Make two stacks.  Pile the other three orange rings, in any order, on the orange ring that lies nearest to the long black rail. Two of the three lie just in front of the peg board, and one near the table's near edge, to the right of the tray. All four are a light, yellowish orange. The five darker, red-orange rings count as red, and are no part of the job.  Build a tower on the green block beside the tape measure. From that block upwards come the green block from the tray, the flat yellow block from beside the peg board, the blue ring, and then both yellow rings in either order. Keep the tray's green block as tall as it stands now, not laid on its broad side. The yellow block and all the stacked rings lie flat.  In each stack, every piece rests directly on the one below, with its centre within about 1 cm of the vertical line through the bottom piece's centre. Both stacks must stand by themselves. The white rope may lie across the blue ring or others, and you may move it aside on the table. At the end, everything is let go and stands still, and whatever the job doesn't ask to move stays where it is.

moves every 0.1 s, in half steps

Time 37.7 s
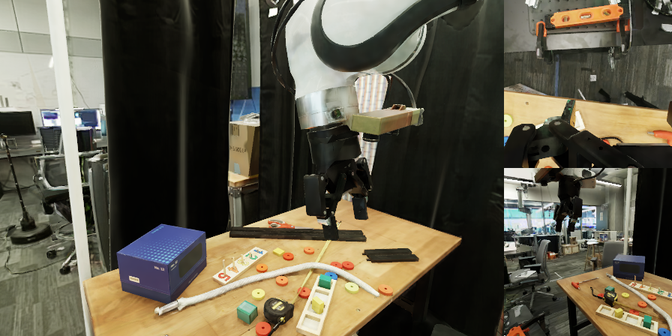C515 R537556347520597484426504433083e618468288

R503518522502496502477
R508534544502492504477
R514562579504486506479
R524584607506482508489
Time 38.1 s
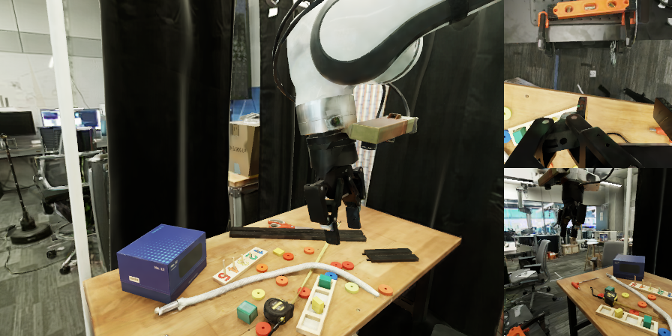C515 R537559351518597485428503431063e618468289

R527598624505480510500
R531602630505480510500
R529602630505478510500
R529600628508478508500
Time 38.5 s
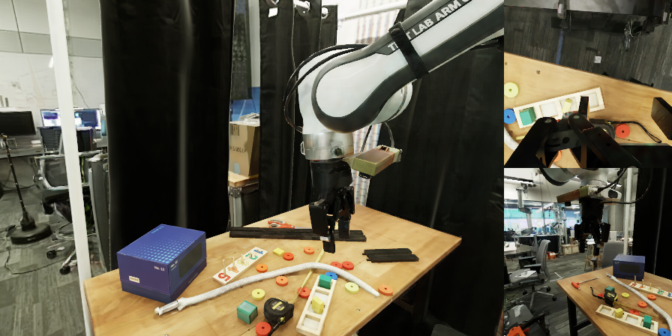C515 R540575371513599490435500424060e611465298

R527600628508478508500
R527600628508478508500
R527600630508476508500
R527600630508476508500
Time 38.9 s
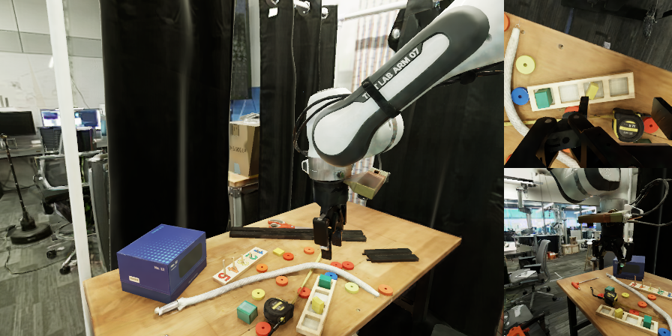C515 R544590389508600494443500418060e602464310

R525598632508476508500
R525598636506476508500
R521602633506476508500
R517606629506478508500
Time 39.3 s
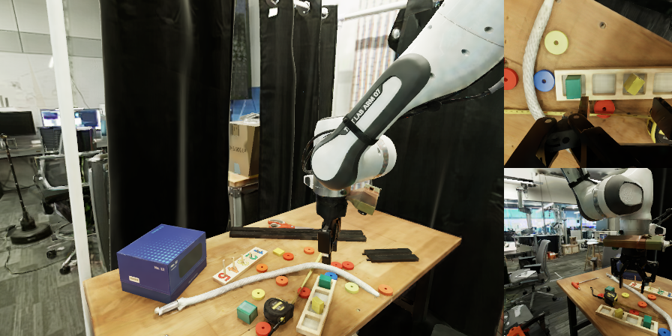C515 R548604406504600498453500412060e593467325

R510600603504482508500
R506592578504488506500
R499562550502492504500
R496532532502496504500
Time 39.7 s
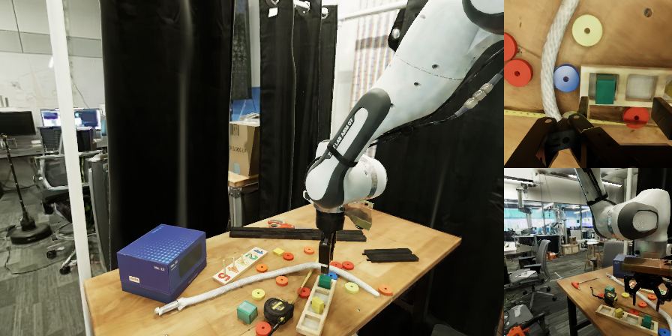C515 R550617416502600499459500409060e585472338

R495510522
R495496516
R497494512
R499496510
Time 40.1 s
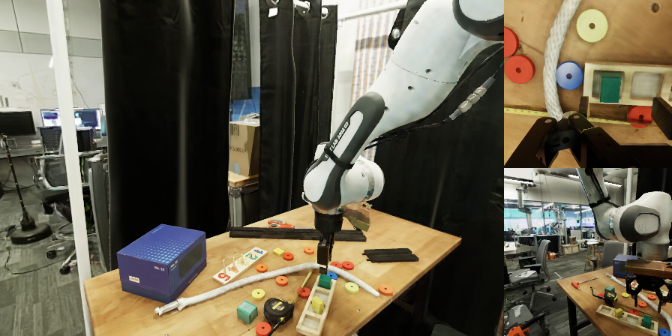C515 R549618417501600500459500409060e584473339

R500496508
R500498504
hold
hold
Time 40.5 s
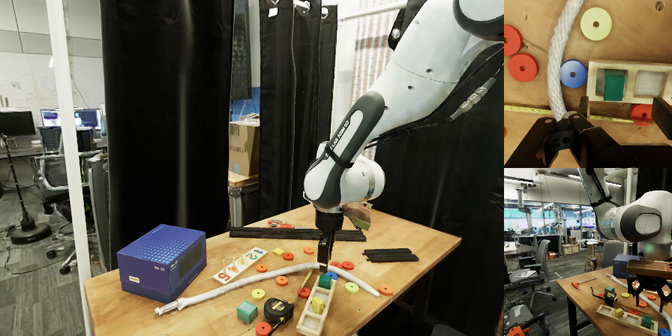C515 R549617418500600500459500409060e584473339

hold
hold
hold
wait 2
R502522500500502500487
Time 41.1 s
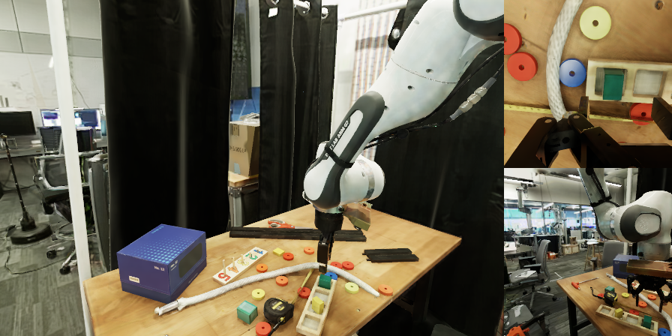C515 R549617418500600500459500409059e584473340

R504546500500504500487
R504564500500504500489
R504576498
R504566498
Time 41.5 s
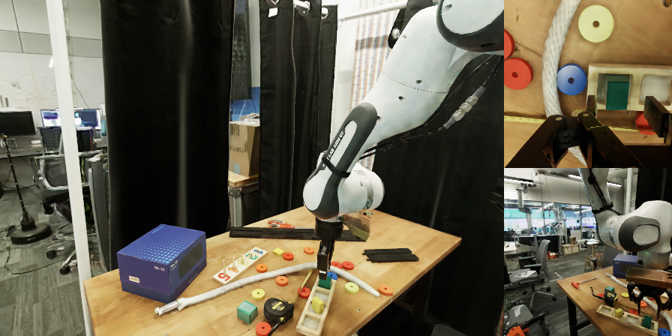C515 R549623418499600501458500409047e582475343

R502552498
R500530502
R498516504
R498506506
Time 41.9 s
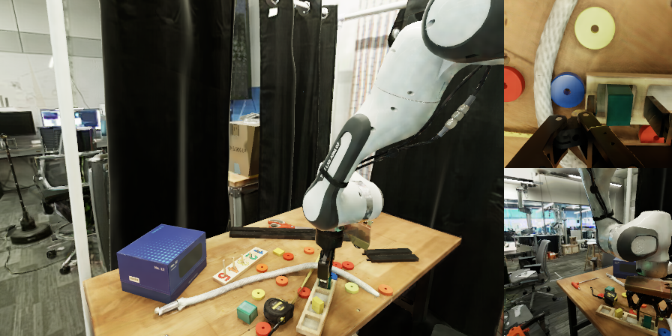C515 R550629417500600500457500410047e580478347

R498504506
R498504504
R498504504
R498504502500502498460
R500504502500502498460
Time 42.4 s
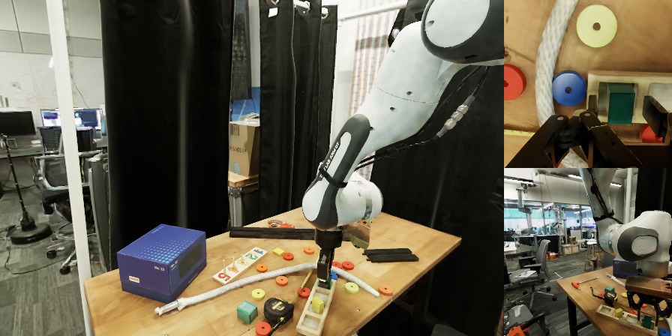C515 R550629418500600500458500409044e580478347

R500504500500502498460
R500502500500502498465
R500500500500502500474
R500500500500502500478
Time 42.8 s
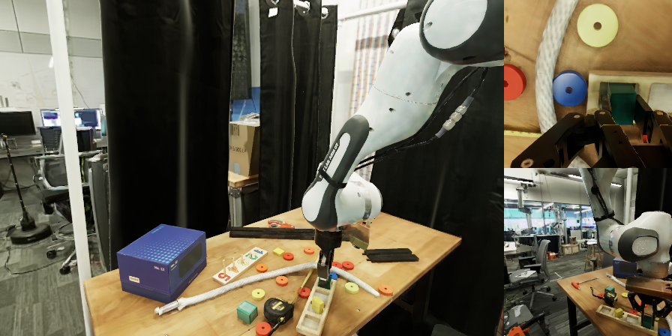C515 R550630418500600500458500409023e580478347

R500500500500502500478
R500500500500502500478
hold
hold
hold
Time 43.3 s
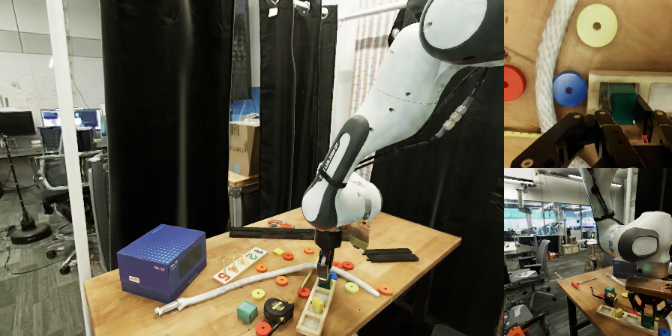C515 R549630418500600500457500410023e580478347

hold
R500494496
R502488496
R502476494
R502466494
R501440490
R499416486
R466406468
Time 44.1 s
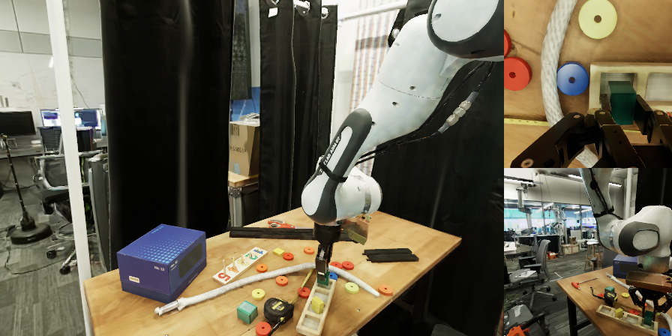C515 R548624419499600501456501410023e581476344

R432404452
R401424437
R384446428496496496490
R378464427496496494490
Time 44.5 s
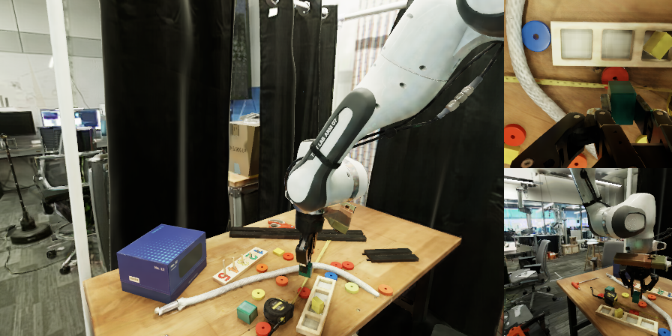C515 R531615412498600501456500410021e581473337

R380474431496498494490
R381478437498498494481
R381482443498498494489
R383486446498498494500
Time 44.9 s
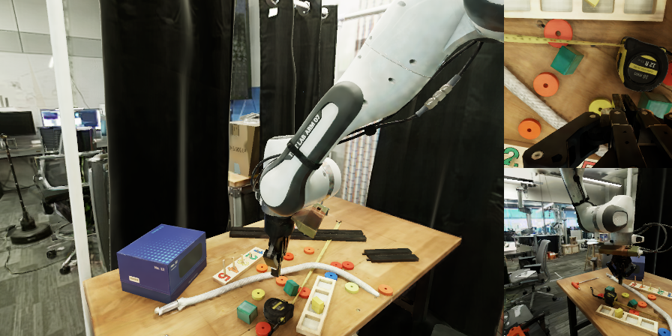C515 R511611401497600501456500410001e577473334

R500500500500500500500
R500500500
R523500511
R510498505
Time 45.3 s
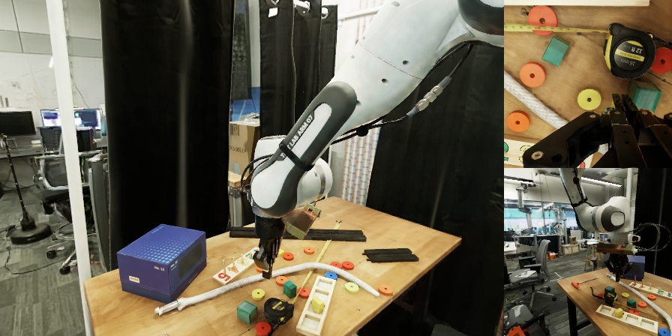C515 R507612400497600501455499411001e575474334

R504496498
R504496498
R518502507500508500540
R529506516500522498540
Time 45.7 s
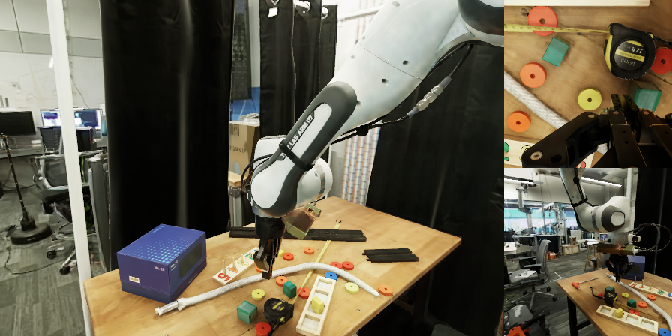C515 R508612400497600501455499411003e575474334

R543512526500534498540
R550516531500542498540
R554520533500544498540
R554520531498546498532
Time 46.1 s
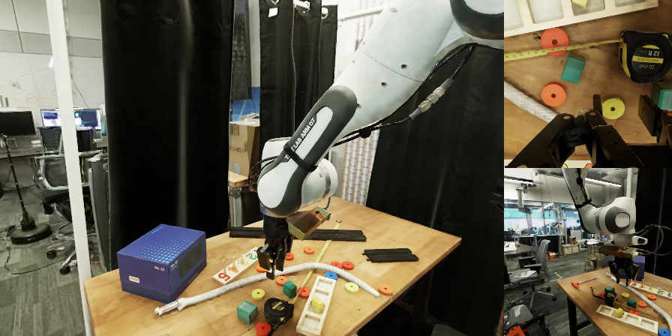C515 R514614405498600501436500423041e575474336

R553520529498546498523
R551520529498546498515
R547518529500538498507
R545518526500532498500
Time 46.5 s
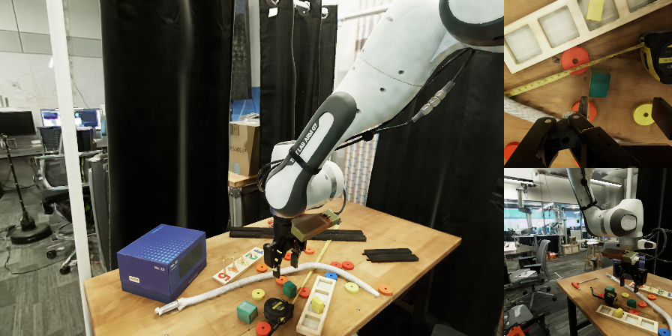C515 R521616410500600501422501438060e575475338

R531512518500520500500
R520508509500512500500
R508502504500506502500
R504500500
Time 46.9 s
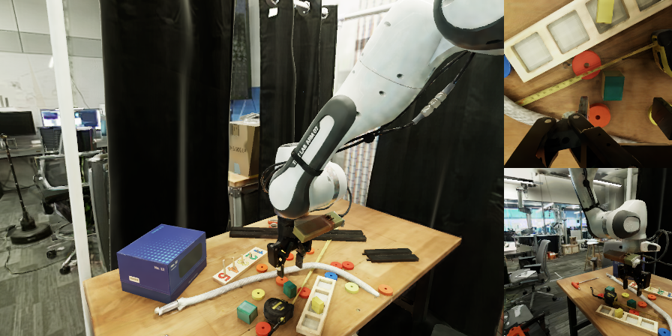C515 R524618412501600501418501443060e575476339

hold
R504500500
R504500498
R504500498
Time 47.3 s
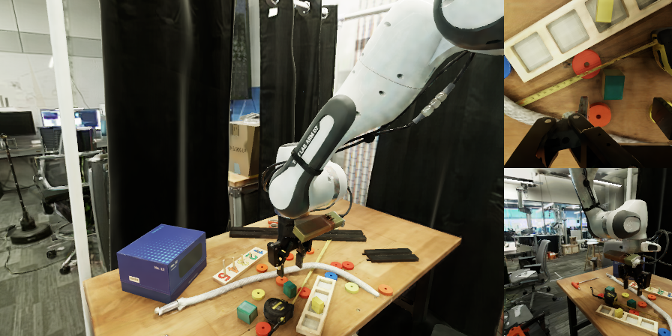C515 R524617412500600501417501444060e575476339

R504500498
R502500496
hold
hold
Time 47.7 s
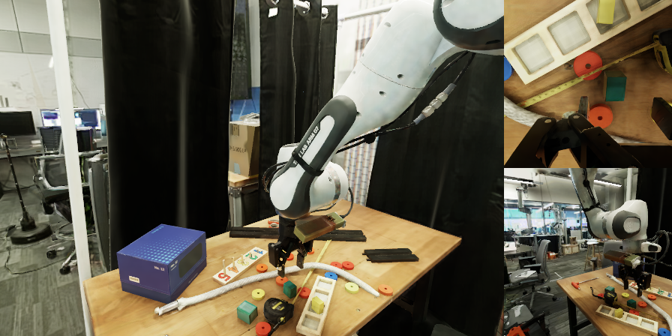C515 R524618412500600501417501444060e575476339

hold
hold
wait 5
R502520500500498500487
R502544500498498500487
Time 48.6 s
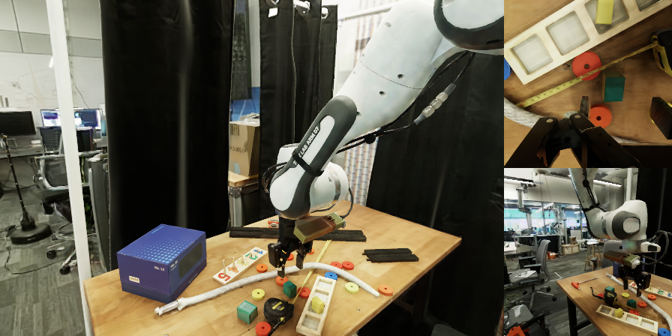C515 R524618412500600501417500444053e575476339

R502564500498498500490
R502578504
R500572508
R498562508
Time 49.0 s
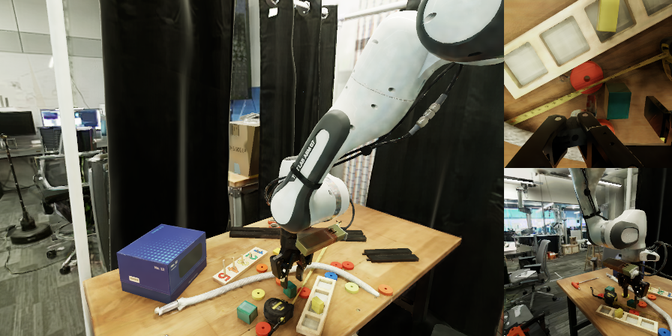C515 R525625411500600500417500444048e572478342

R495540510
R493524512
R491514514
R491510514
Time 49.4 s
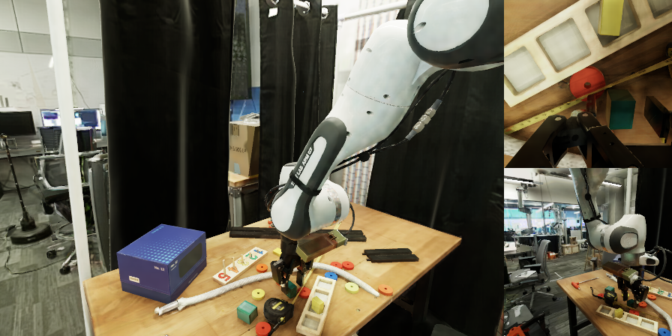C515 R525629410500600500417500444048e571480344

R491510514
R493512512
R496510508500498498460
R498508504500500498460
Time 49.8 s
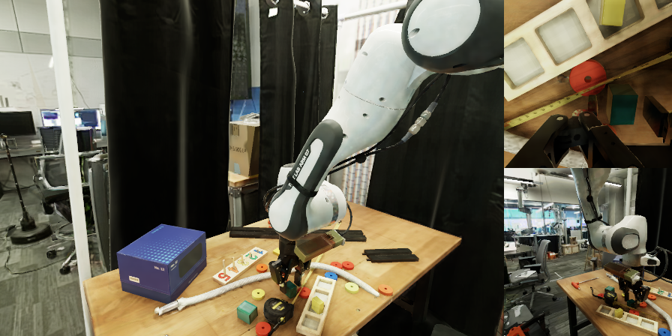C515 R524630412500600500418500443045e570481345

R500504500500500498460
R500500498500500498464
R500496498500500500473
R502496496500500500478
